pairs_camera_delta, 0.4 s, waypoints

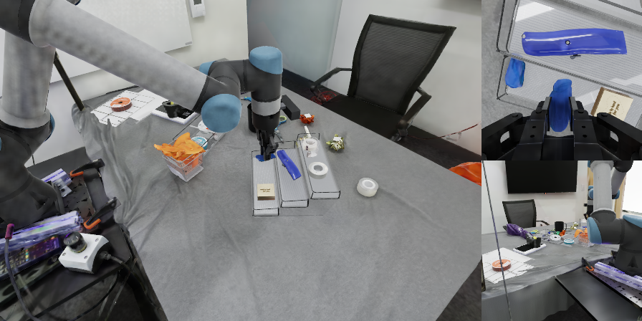R 76 -24 771, 6 73 68, 29 64 -72, 18. Camera 611, -6 -74 -67

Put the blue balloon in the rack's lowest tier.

position x=+0 y=+27 z=+26 rotation rx=+0.0 ry=-0.2 rz=+0.2 grip=-18
